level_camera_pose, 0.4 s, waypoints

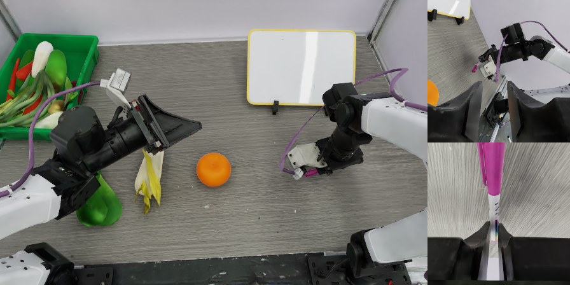R 302 682 377, 2 100 7, -29 -6 96, 9. L -49 489 353, 82 2 58, 30 -87 -39, 30. Camera 723, -1 84 54, 100 1 0
R575670344502600507471494596009 L488622338582502558530413461030

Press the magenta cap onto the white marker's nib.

R576676340503600500470501595000 L488622338582502558530413460030
